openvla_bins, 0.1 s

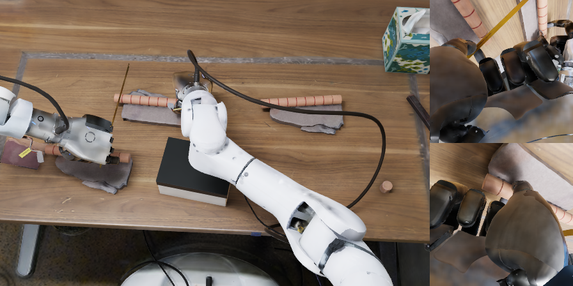R -93 -100 1254, -21 40 89, -19 88 -44, 19, tips -19 -152 238, -19 -179 239, -3 -143 149, 20 -139 146, 38 -145 136. L -251 38 1129, 3 27 96, 100 -10 0, 0, tips -15 155 233, -17 162 232, -4 148 149, 15 150 144, 34 154 132. Camera 1114, 0 -44 -90

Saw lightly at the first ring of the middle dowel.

128 128 128 128 128 128 32 128 128 128 128 128 128 128 128 128 128 128 128 128 128 128 128 128 128 127 128 127 0 128 128 128 128 128 128 128 128 128 128 128 128 128 128 128
